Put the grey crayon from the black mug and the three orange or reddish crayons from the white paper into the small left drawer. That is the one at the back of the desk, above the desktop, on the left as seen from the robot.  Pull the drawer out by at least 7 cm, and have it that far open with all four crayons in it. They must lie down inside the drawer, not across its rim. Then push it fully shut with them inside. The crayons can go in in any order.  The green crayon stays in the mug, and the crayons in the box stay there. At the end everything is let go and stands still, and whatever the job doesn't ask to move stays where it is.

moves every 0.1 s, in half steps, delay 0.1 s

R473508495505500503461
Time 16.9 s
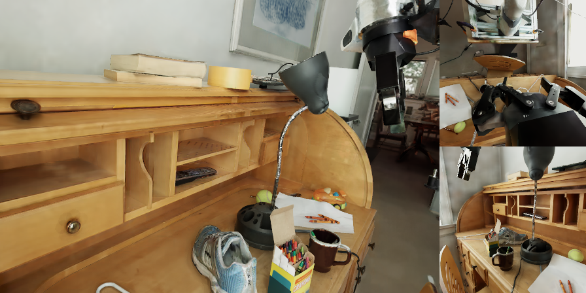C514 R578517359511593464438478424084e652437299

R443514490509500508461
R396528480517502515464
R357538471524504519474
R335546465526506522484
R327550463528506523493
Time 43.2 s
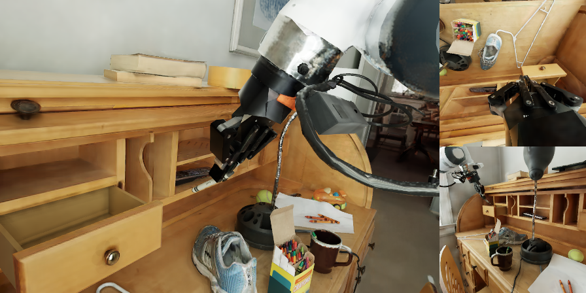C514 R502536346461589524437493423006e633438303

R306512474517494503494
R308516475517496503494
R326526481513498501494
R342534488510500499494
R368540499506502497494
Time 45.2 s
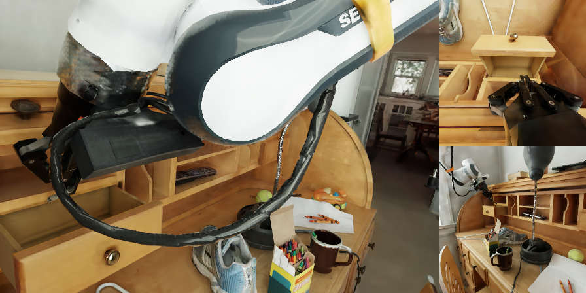C514 R456543339457585532440500420006e596454309

R504496498
R505498499
R505498499
R504498500
R504498500
R505498499
R505498499
R505498499
R505498499
R505498499
R505500499
R505500499
R505502499
R505502499
R503502499
hold
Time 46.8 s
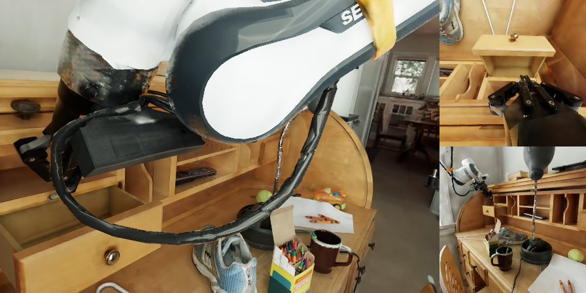C514 R457543339457585532440500420006e596454309

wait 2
R499506502
R496514502
R494530503
R490546506
R484558507
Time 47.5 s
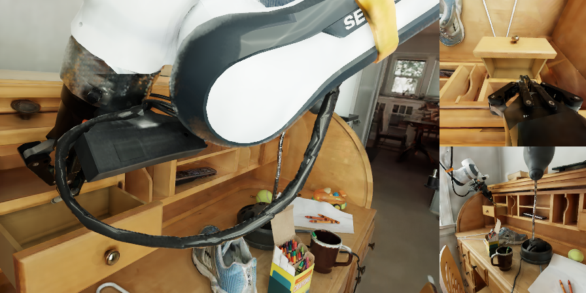C514 R458545339459585533440501420006e595454309

R478566506
R475552504
R473548503
R473540503
R473538503
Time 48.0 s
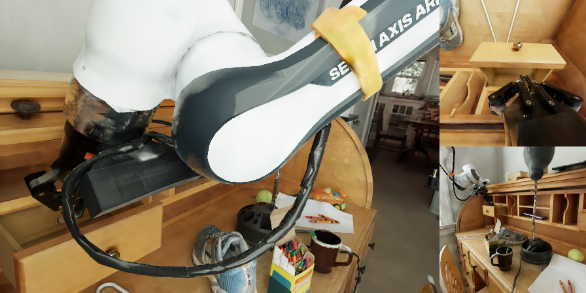C514 R458554340460585533440502420006e593457309

R473532503
R473528503
R473526503
R473526503
R473528503
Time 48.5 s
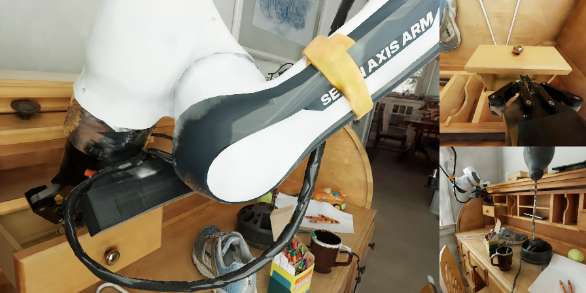C514 R458558340460585533440502420006e591458310

R473524503
R474520501
R474518501
R474514501500498504514
R474512501500498504512
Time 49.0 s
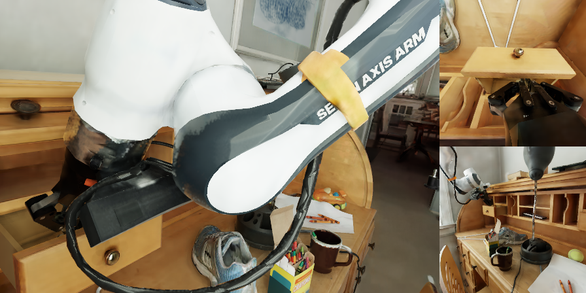C514 R458560340460585533440502420006e590459310

R473510503499498506511
R473510503499498506500
R475510504
R477510503
R482506503
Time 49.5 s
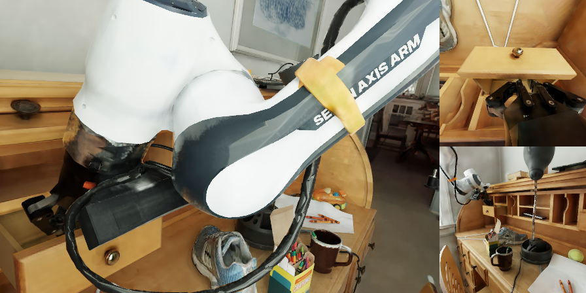C514 R457561340458585532440500420017e589460310

R486502504
R492498502
R497496501
hold
hold
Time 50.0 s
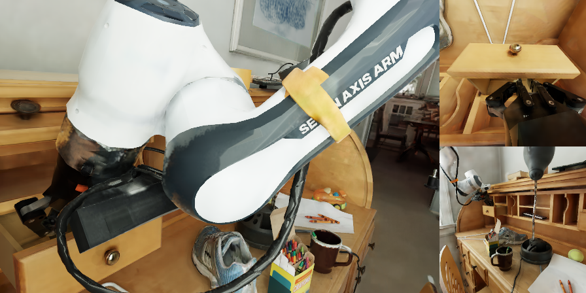C514 R454562340457584532440500420017e588462310

R504500500
R504500500
R504500500
R504500500
R504500500
R504500500
R504500500
R504500500
R504500500
R504500500
R504500500
R504500500
R504500500
R505500499
R504500498
R504500498
hold
hold
hold
R501496498
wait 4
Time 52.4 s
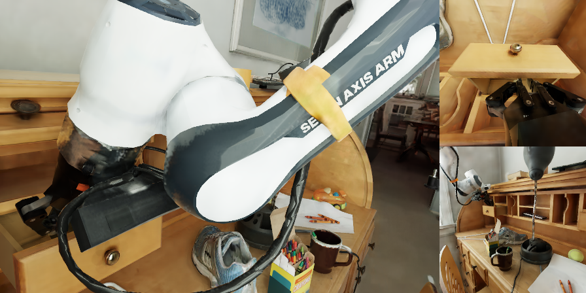C514 R455561340457584532440500420017e588461310

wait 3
R500480500
R500458500
R505422503
R510394503
R554404518497500494500
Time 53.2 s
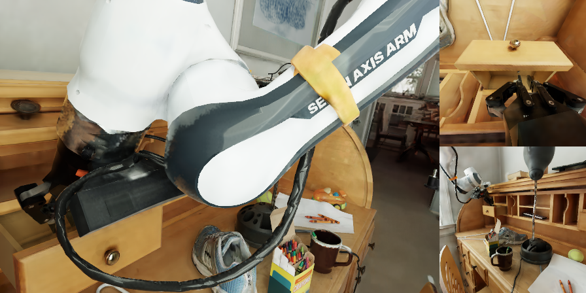C514 R455553340456584533440500420017e592458310

R600426531493498489500
R636464552489496487528
R658490567489492487528
R658508583493488491525
R648518592495486497516
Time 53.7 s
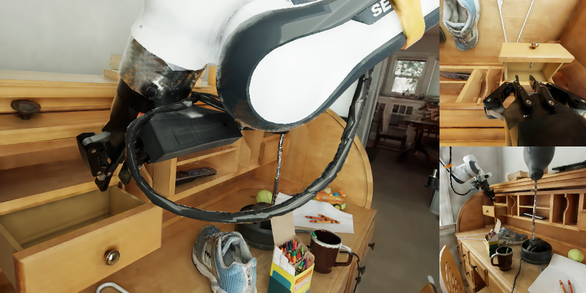C514 R475544352462588530440502420039e606448311

R636524596496484502507
R627526600498484503500
R615522596499484506500
R605518590499486506500
R595512579500486507500
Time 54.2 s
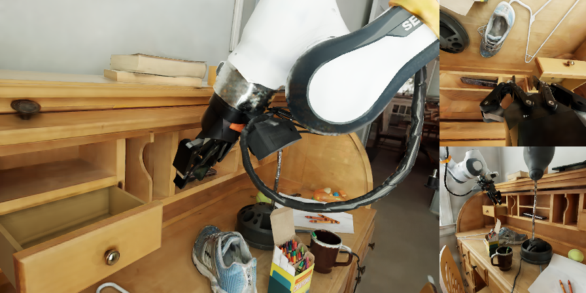C514 R500549372461588525447501415046e618442313

R587508572503488506500
R582504566503488506500
R579502563505490508500
R577498562504490509500
R577498562505492508500
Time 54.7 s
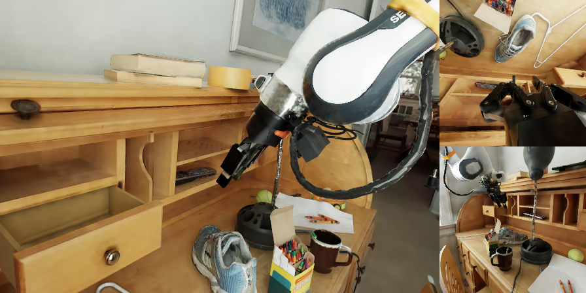C514 R517552385457588523452499412046e625441313

R577496562507492509500
R580496561507492509500
R585496561507492509500
R589496562507492509500
R598494562507492509500
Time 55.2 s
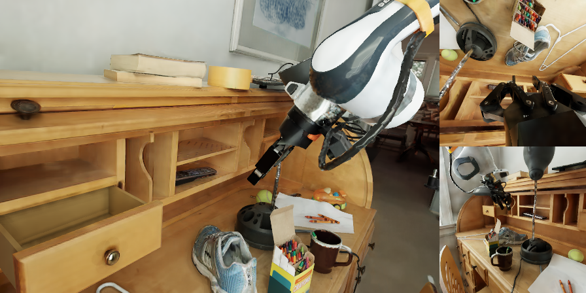C514 R533554395453586522456499410046e629439312

R605492562506492510500
R620490564506490510500
R631486565506490513500
R643484568506490513500
R649482569507490516500
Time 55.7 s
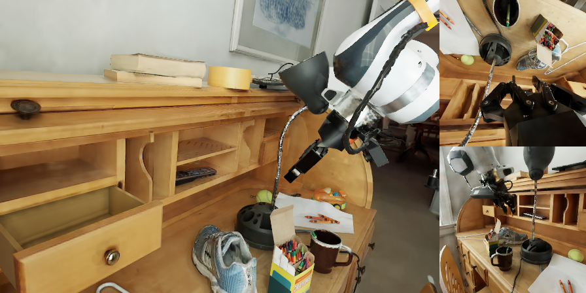C514 R557554407449583522460499408046e636438311

R645490573508488514500
R637498578506486513500
R618520591506484506500
R600538605506480501500
R577566629504476493500
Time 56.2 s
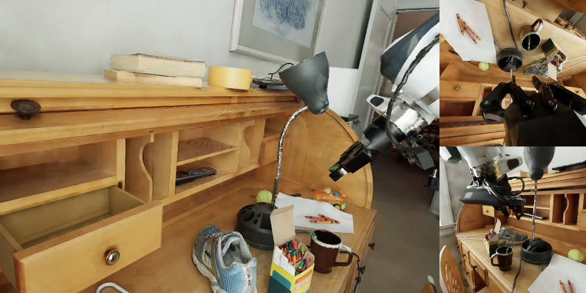C514 R582555417443580519467498406046e641438313

R563594649502472485500
R555618662500468479500
R552632672500466477500
R549636673500466477500
R550634671500466477500
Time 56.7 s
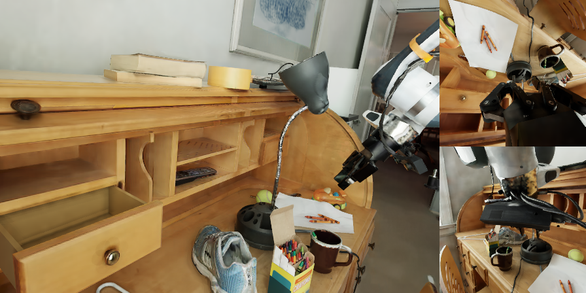C514 R595569435447584509483500402046e634446333

R545618656500468479500
R540604642500472484500
R530580619503476488500
R524564602503480490500
R514540575504484493500
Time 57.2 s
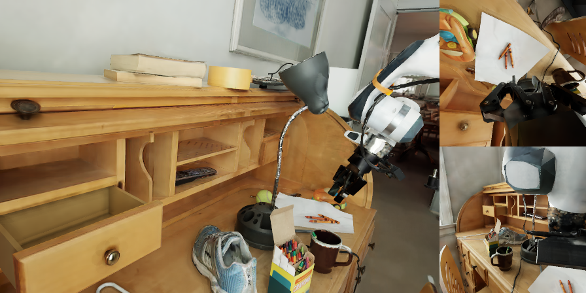C514 R604588456456590499498498400046e628463356

R506524557505488496500
R502512543504492498500
R503506534504494500500
R503506530504494500500
R504506528503494499500
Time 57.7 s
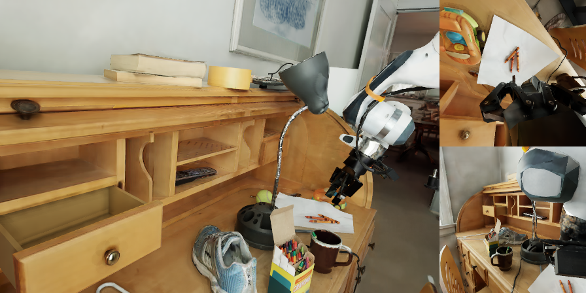C514 R604590460458591498501498400046e627468361

R503508527
R500506521
R499504513
R499500506
R499496502
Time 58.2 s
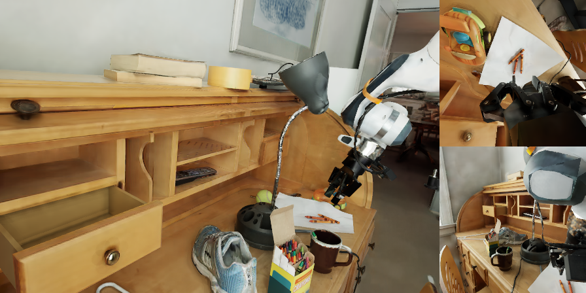C514 R605592463458591498504499400046e626471363

R498494499
R499496497
R500496496
R500498496
R500498496
R500498496
R500498496
R500498496
R500498496
R500498496
R499498495
R499498495
R499498495
R498496496
R499496497
R498496499
hold
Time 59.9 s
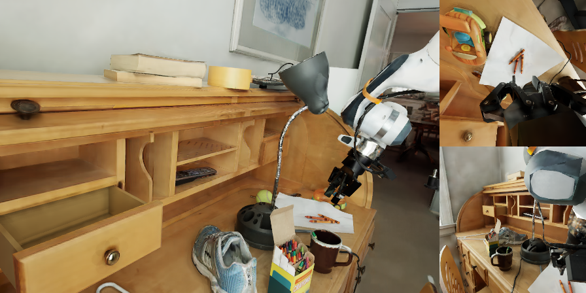C514 R605591463458591498504499400046e626471363

hold
hold
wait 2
R486522504
R475542506
R470562508
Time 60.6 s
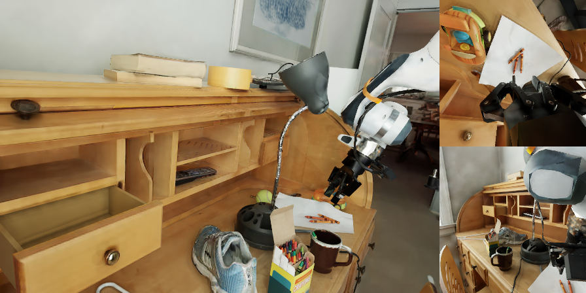C514 R603592462458590497504499400046e626471363

R470574515
R480566518
R484562523
R486554529
R486548531507500500500
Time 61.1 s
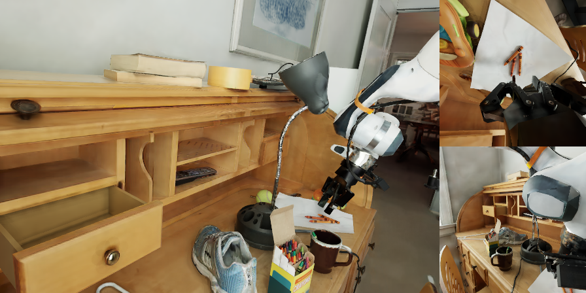C514 R599601460458591495504497400046e625475365

R488546532507500500500
R491544532507500500500
R493540531
R495536532
R496534530
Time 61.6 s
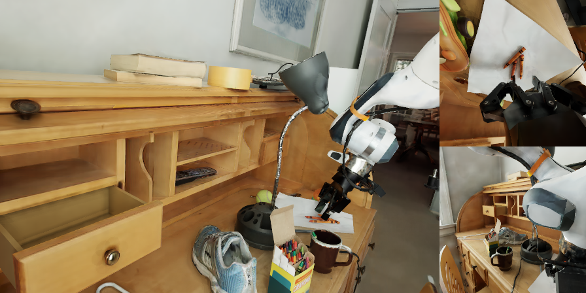C514 R598606460458591496504497400046e624477366

R496534530
R496536530
R498532531
R498526531
R498522531
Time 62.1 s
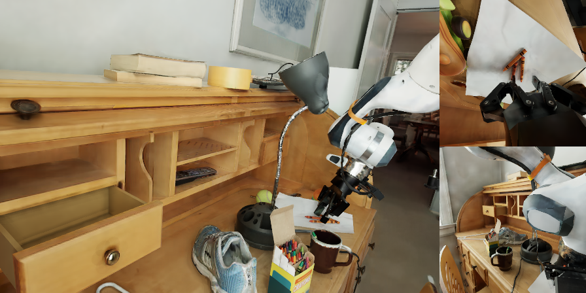C514 R598608460458591496504497400046e623479367

R498518531
R499518530
R499518530
R499518525
R499514518
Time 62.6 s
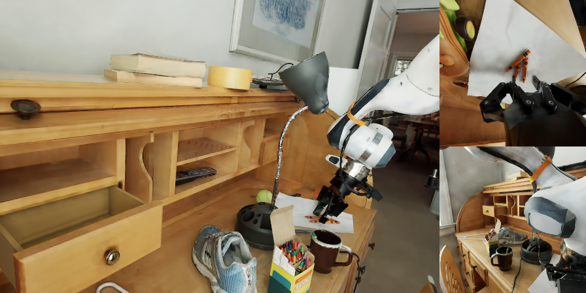C514 R598610463458591498504499400046e623481368

R498508511
R500502504
R499496502
R499496497
R500496496
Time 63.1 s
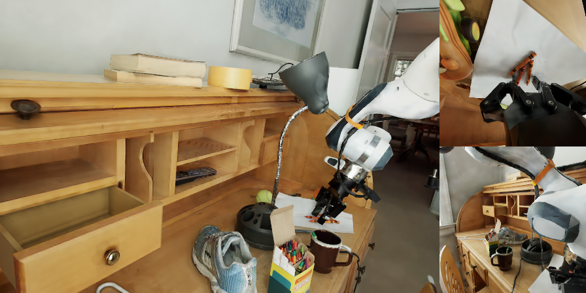C514 R598611464458591499504500400046e623483369

R500498496
R500498496
R500498496
R500498496
R500498496
R500498496
R500498496
R500498496
R500498496
R500498496
R500498496
R500498496
R502498497500500500460
R502496497500500500460
R502496497500500500460
R502498497500500500467
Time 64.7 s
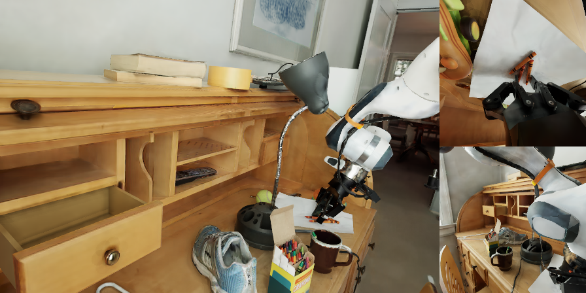C514 R598611464458591498504500400023e623483369

R501500498500500500476
R501500498500500500486
R500500500500500500487
R500500500500500500487
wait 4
R502482501
R503464502
R517420498
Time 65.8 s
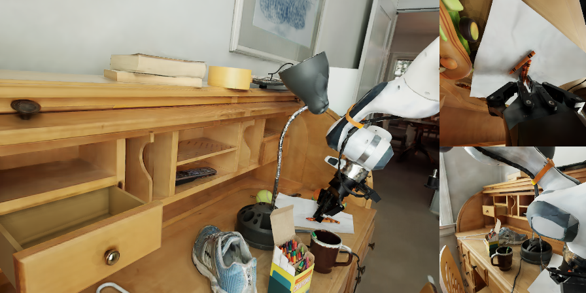C514 R598610464458591498504500400013e624481368

R532382493
R524362459497508505490
R511354423495514509490
R486362382495522513490
R465370359494528518490
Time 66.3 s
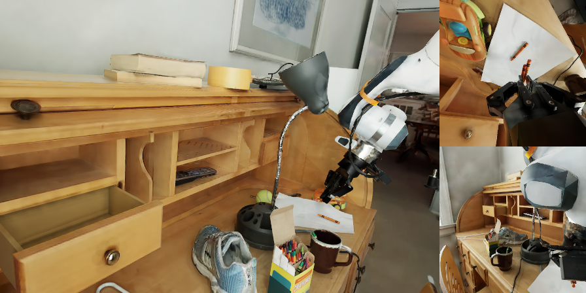C514 R600588461454589503499503400013e627466358

R451376346498532520490
R447380341498534520490
R446380343499534518490
R449380347501536519490
R438390357500534516490
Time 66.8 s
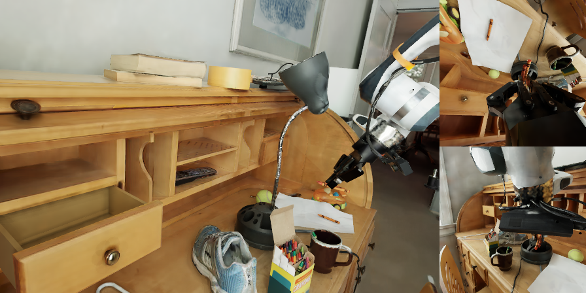C514 R590566436444582513480502402013e633446333

R428402365498530515490
R406426380497526510490
R387446396495522504490
R364468411495520497490
R349484425494516494490
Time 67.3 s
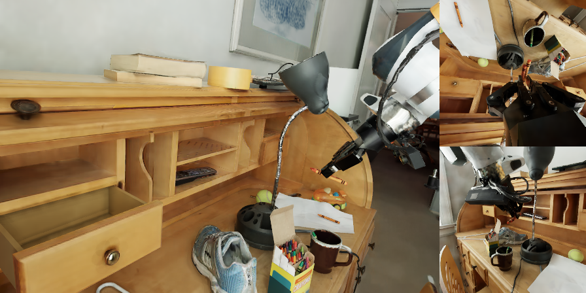C514 R571553413443579521466501406013e639438312

R343494436493514491490
R345500444492514490490
R356504453493514489490
R361506460493512491490
R368504469494512494490
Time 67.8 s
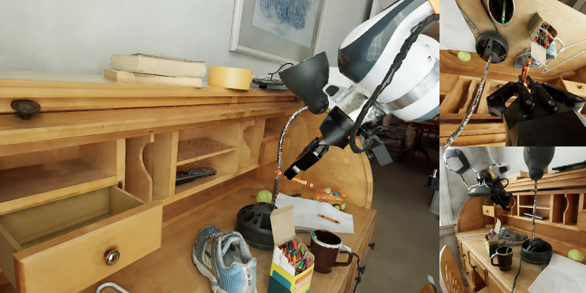C514 R547552399449583522461501408013e635438308

R372502473496512495490
R380500476495512497490
R383500473497512498490
R388498469496512500490
R391498468497512501490
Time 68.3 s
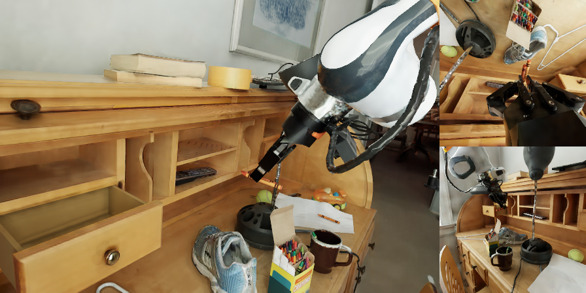C514 R526550388453585524456501410013e630439310

R393496465497512501490
R394496463497512501490
R395494462497512501490
R398492461499512502490
R399490459498514503490
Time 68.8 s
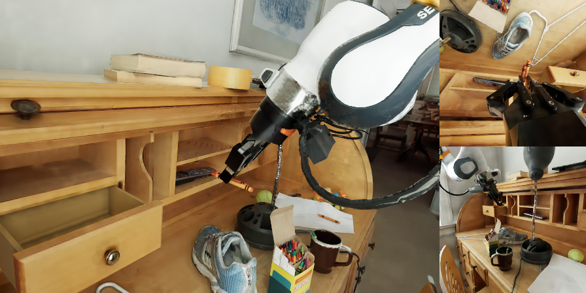C514 R510548376454585526453501412013e626440310

R399490455498514503490
R398488449499516502490
R394486444500516500490
R385484439502518501490
R378482435502518501490
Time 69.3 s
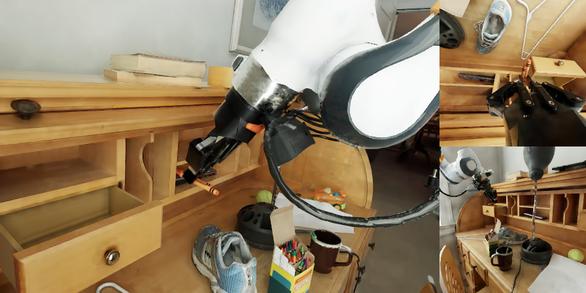C514 R496544362452583528448499414013e621441310

R372488446504518500490
R367496459504518500490
R366510486504516500490
R368524508505512499490
R379532529505510499490
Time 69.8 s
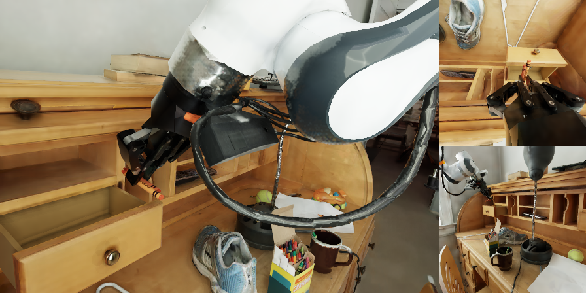C514 R475540346452582530443497418013e611445309

R392536538506510497490
R409532540506508497490
R424526534506508497490
R443518529505508499490
R458512524505508499490
